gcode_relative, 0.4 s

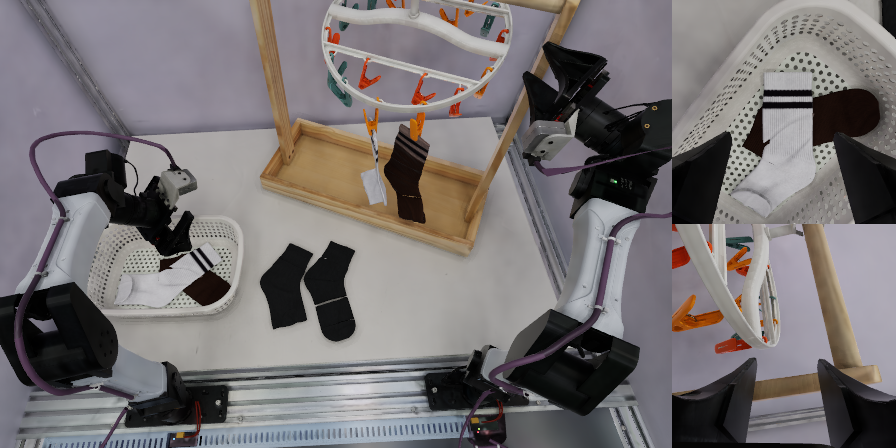R 376 -351 493, 71 69 14, -12 -9 99, 51. L 330 306 148, 35 -45 -82, -78 -63 1, 85. Camera -126 -29 888, 52 -1 -85, -5 -100 -2

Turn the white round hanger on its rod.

T1 G91 G1 X0.2 Y-7.8 Z-8.7 A-0.6 B1.2 C0.4 S52.1
T2 G91 G1 X0.0 Y0.0 Z0.0 A0.0 B0.0 C0.0 S85.8
